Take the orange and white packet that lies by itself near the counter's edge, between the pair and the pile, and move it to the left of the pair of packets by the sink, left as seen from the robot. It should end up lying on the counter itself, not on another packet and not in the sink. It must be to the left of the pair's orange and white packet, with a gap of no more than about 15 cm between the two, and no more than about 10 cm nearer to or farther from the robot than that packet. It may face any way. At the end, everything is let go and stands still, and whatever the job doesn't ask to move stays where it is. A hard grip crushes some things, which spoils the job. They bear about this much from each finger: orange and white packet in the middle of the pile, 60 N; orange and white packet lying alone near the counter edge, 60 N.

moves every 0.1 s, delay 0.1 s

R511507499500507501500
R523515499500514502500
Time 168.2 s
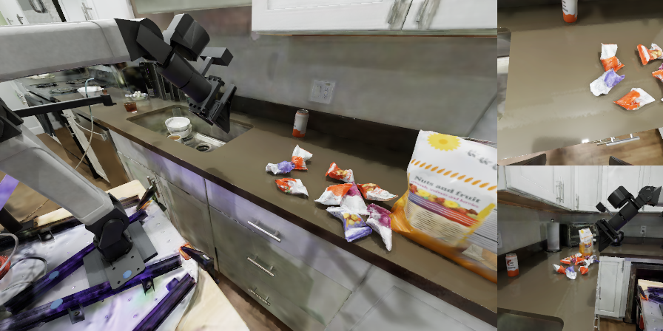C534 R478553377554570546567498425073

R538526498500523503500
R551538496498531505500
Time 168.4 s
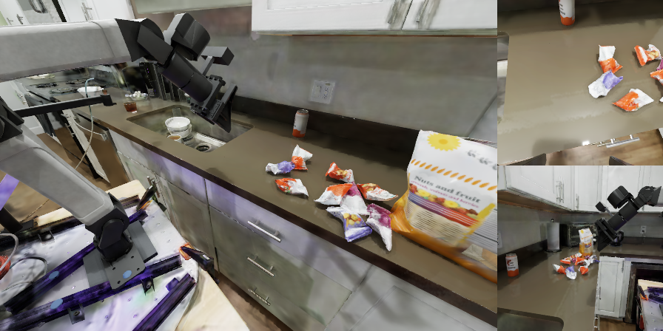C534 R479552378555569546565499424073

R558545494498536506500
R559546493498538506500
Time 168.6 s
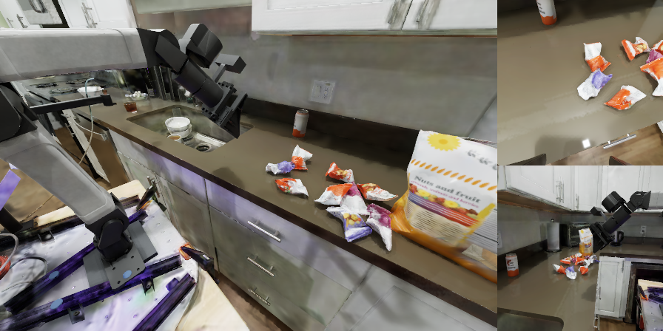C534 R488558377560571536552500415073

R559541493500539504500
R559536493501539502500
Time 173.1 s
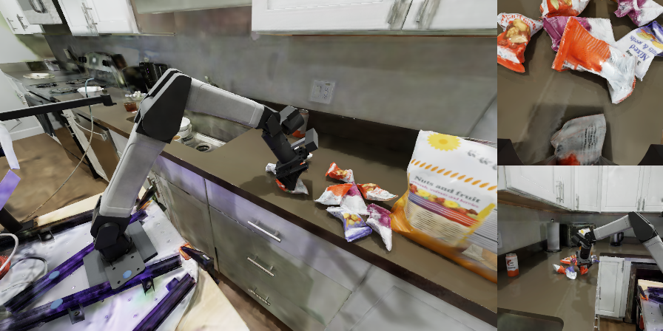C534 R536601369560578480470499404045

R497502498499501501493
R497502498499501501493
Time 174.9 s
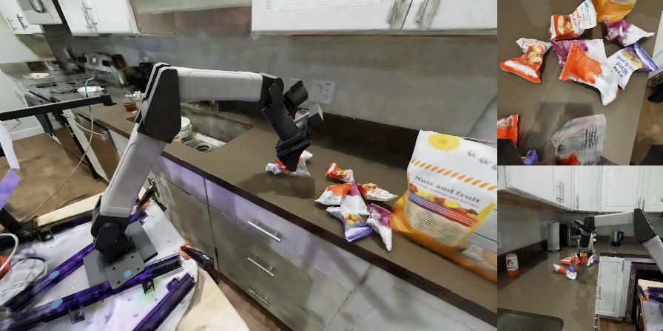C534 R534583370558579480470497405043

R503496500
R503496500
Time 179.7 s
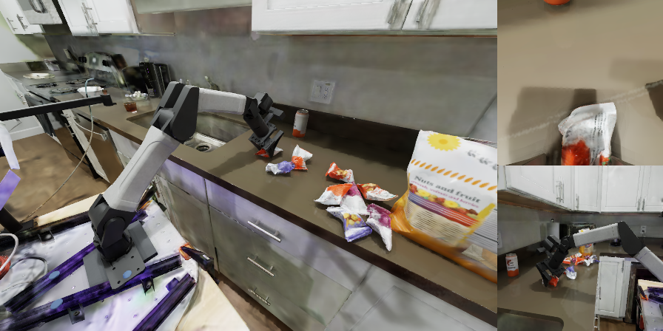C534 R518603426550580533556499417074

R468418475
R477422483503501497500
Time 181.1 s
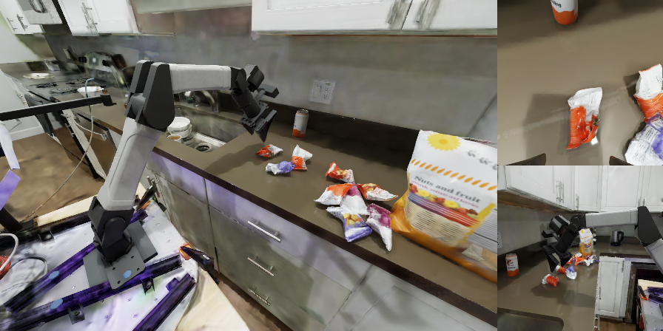C534 R509581420550579534557500418074

R503505500
R502505500
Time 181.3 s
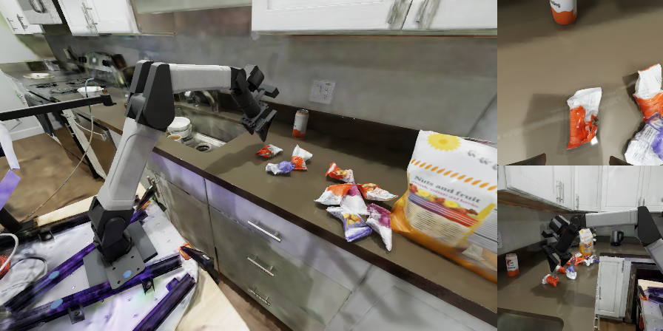C534 R509581420550579534556500417074

R502505501
R502505501
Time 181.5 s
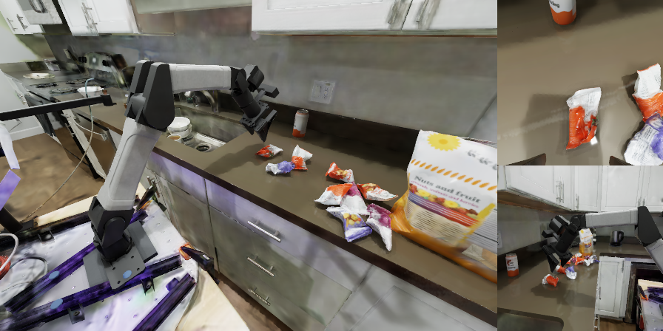C534 R509581419551579534556500417074

R502505501
R502505501
R501505501
R501505500
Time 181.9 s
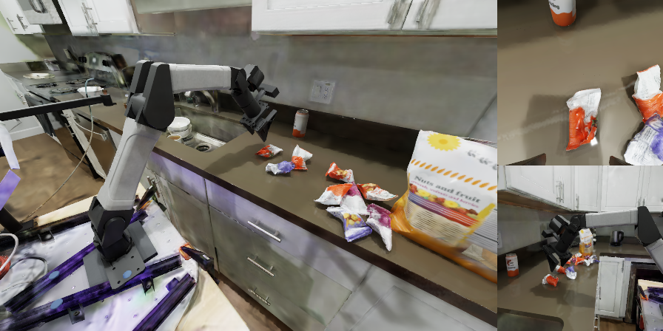C534 R509581420551579534556500417074

R500505499
R500506499
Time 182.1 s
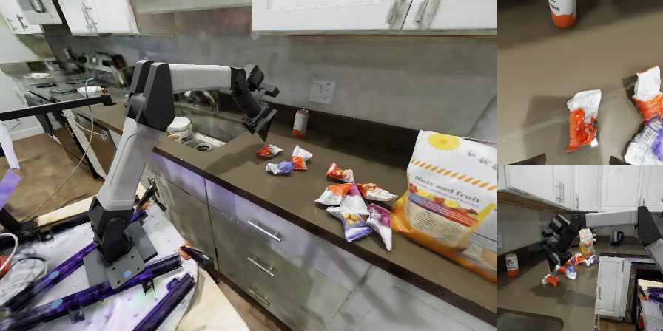C534 R510581420551579534556500417074

R499506499
R499505499
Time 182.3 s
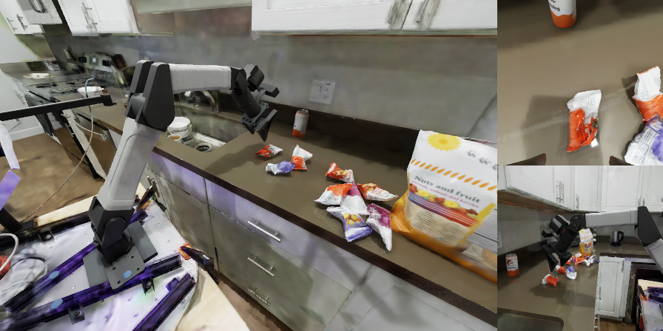C534 R510581420551579534556500417074

R500504499
R500504499
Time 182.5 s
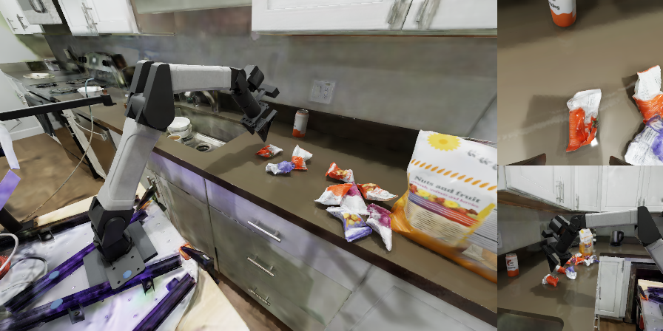C534 R510581420551579534556500417074

R500503500
R499503500
R500503500
R500503500
R500503500
R499503500
R500502500
hold
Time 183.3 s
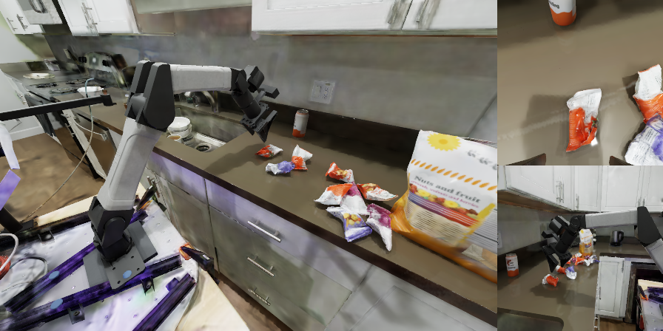C534 R510582420551579534556500417074

hold
hold
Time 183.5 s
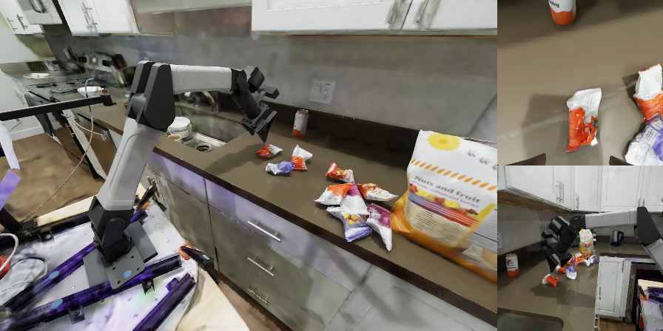C534 R510582420551579534556499417074

hold
hold
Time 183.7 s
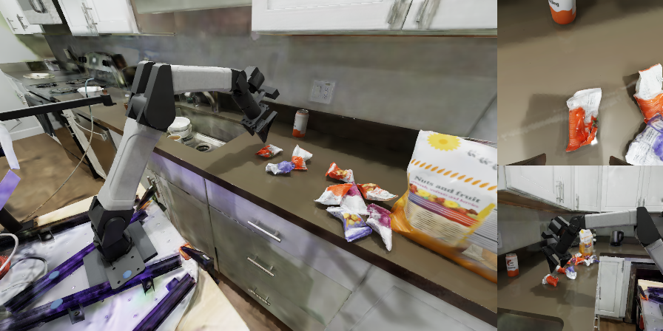C534 R510582420551579534556499417074

done
